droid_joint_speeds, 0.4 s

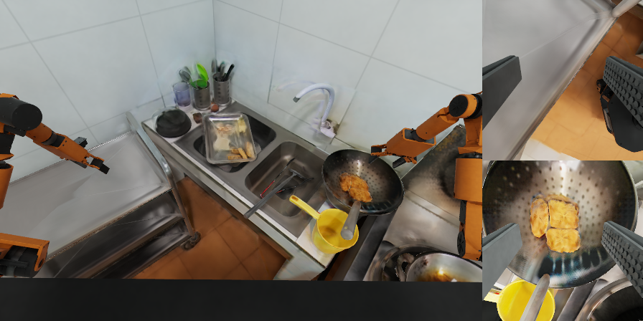R joints 142 -58 -96 -78 28 114 10, 546 -510 243, 26 -6 -96, -24 -97 -1, 71. L joints -113 -72 101 -113 -27 115 -6, 504 453 234, 23 -9 -97, -28 -96 2, 71. Torso joints 40. Base. Camera 59 0 858, 62 -3 -79, 0 -100 4

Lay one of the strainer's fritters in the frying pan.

[0.00, 0.00, 0.00, 0.00, 0.00, 0.00, 0.00, 0.00, -0.05, -0.27, 0.45, -0.03, 0.01, -0.13, 0.18, 0.00, 0.000, 0.000, 0.000, 0.000]
